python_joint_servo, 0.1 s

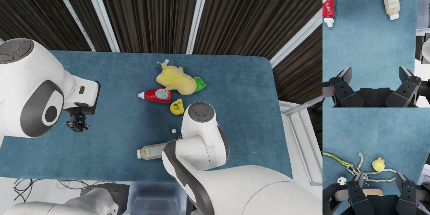R joints 13 -16 12 -168 6 145 46, 281 -131 103, -10 -4 -99, -94 -31 11, 58. L joints -1 -40 0 -154 -1 113 44, 326 242 295, -2 -1 -100, -100 0 2, 85. Camera 154 -30 863, 36 4 -93, 8 -100 -1
right.servo_j([0.226, -0.285, 0.204, -2.927, 0.099, 2.534, 0.800])
right.gripper.move(0.058)
left.servo_j([-0.012, -0.697, 0.001, -2.693, -0.014, 1.970, 0.773])
left.gripper.move(0.085)

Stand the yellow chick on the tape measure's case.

right.servo_j([0.221, -0.227, 0.207, -2.940, 0.087, 2.606, 0.808])
